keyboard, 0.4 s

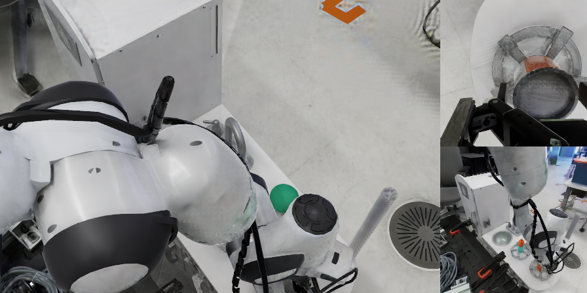R 145 1059 312, 1 100 0, -39 0 92, 82. Camera 1124, 0 86 51, 100 0 0

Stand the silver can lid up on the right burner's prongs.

> a12 r71 w19 q2 z6
